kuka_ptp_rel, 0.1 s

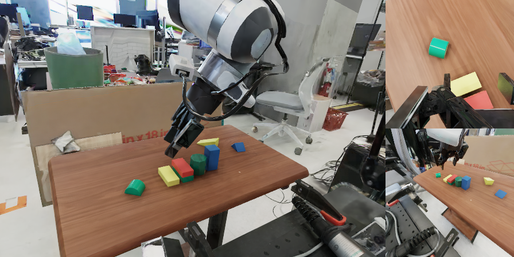R joints 5 27 0 -127 70 151 52, 558 95 83, 19 48 -86, 93 -36 0, 59. Camera 121 301 339, 78 -47 -40, -49 -87 8

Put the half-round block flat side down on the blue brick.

PTP_REL {A1 4.70, A2 0.71, A3 -2.29, A4 0.14, A5 -5.58, A6 2.09, A7 9.77}
GRIP(59.1)
